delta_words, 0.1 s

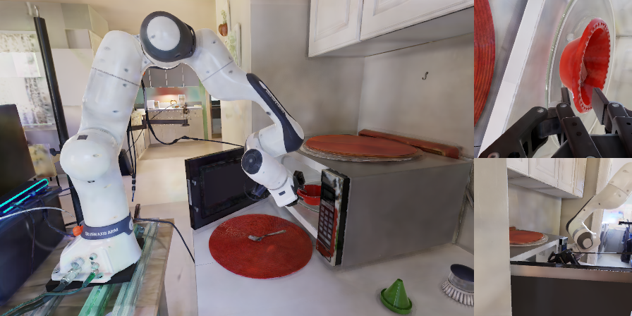R 239 377 809, 58 57 58, 40 -82 40, 29. Camera 526, -1 27 96, 100 2 0

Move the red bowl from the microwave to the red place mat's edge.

R right 20 down 21 away 25 tipnear 1 close 1
